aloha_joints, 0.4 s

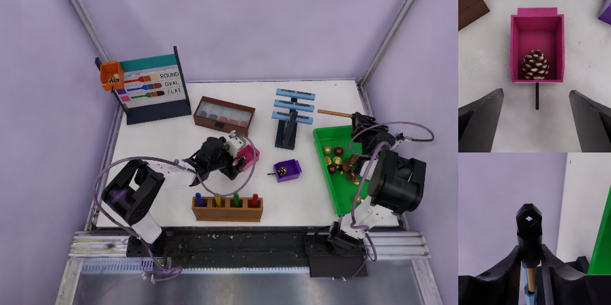R joints -26 98 32 60 -12 88, 430 -432 163, 97 -23 -13, -12 2 -99, 22. L joints -39 95 40 19 10 7, 306 31 62, 52 -63 -57, -77 -63 0, 80. Camera -157 29 973, 48 2 -88, 0 -100 -3
[-0.674, 1.652, 0.697, 0.337, 0.176, 0.129, 0.91, -0.455, 1.709, 0.554, 1.042, -0.216, 1.532, 0.25]

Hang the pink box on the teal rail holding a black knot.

[-0.688, 1.721, 0.735, 0.364, 0.165, 0.130, 0.99, -0.455, 1.708, 0.554, 1.042, -0.216, 1.532, 0.00]
